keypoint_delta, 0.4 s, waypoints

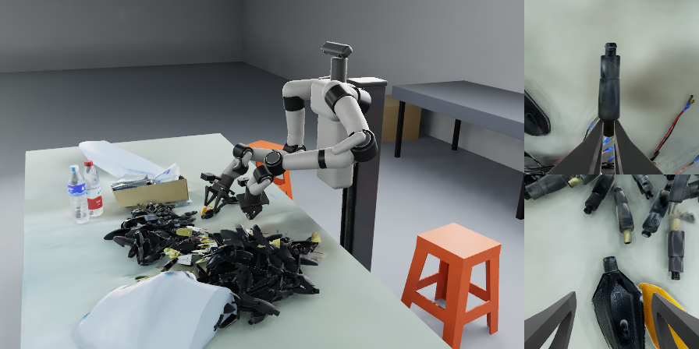R -198 782 1784, -49 78 -40, -65 -1 76, 61. L -40 747 1615, -9 93 37, 93 -5 35, 8. Camera 830, 0 34 94, 100 0 0

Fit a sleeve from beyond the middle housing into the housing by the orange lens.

R498509499504501498499502505 L500500500492500497507499503
